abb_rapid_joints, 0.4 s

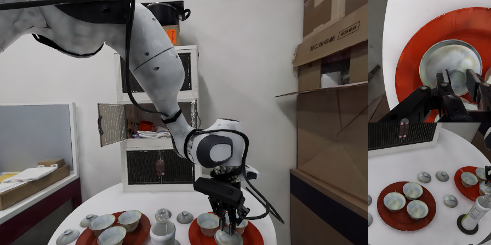R joints -23 35 -9 -113 10 147 -19, 515 -319 89, 0 1 -100, 35 94 1, 26. Camera 25 -382 459, 92 37 -6, 37 -93 -4
MoveAbsJ [-23.3,35.2,-9.0,-112.9,10.2,146.6,-18.7], vmax, fine, tool0;
g_MoveTo 25.8;

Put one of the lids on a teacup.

MoveAbsJ [-24.1,36.2,-8.3,-113.1,9.9,148.1,-20.6], vmax, fine, tool0;
g_MoveTo 0.0;
